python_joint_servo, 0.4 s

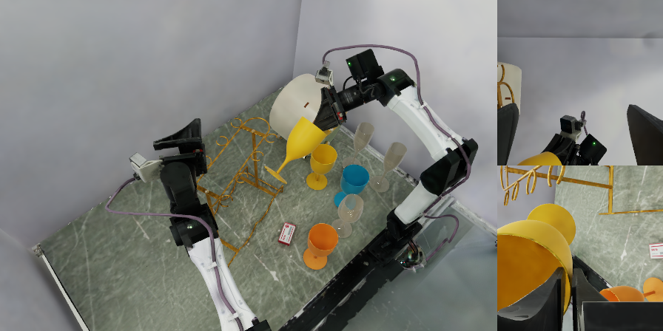R joints -7 87 99 -63 -57 20, 321 -196 368, 46 79 -41, 16 -53 -83, 5. L joints -16 88 90 -4 17 -89, 439 100 462, 84 -54 -2, 2 -1 100, 86. Camera -65 369 1153, 43 -37 -82, -65 -76 0
right.servo_j([-0.127, 1.512, 1.720, -1.092, -1.001, 0.357])
right.gripper.move(0.005)
left.servo_j([-0.276, 1.538, 1.571, -0.067, 0.303, -1.558])
left.gripper.move(0.086)

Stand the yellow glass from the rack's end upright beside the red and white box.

right.servo_j([0.014, 1.463, 1.567, -1.074, -0.617, 0.191])
right.gripper.move(0.000)
left.servo_j([-0.276, 1.545, 1.574, -0.067, 0.300, -1.556])
left.gripper.move(0.087)
